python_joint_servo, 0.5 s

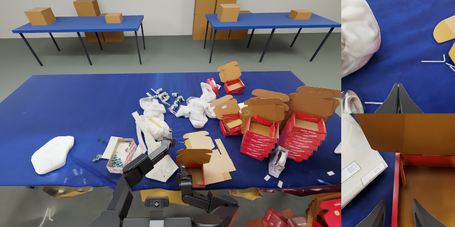R joints -29 31 67 -126 3 -69 90, 367 -134 90, 70 3 -71, 4 -100 0, 34. L joints 62 3 -66 51 53 33 -48, 658 -53 79, 64 -16 -75, -25 -97 0, 1. Camera -82 -64 1146, 70 1 -71, -1 -100 -2
right.servo_j([-0.501, 0.540, 1.171, -2.195, 0.045, -1.202, 1.564])
right.gripper.move(0.034)
left.servo_j([1.082, 0.048, -1.160, 0.895, 0.927, 0.583, -0.840])
left.gripper.move(0.001)

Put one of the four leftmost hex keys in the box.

right.gripper.move(0.035)
left.servo_j([1.087, 0.048, -1.160, 0.896, 0.925, 0.583, -0.840])
left.gripper.move(0.000)
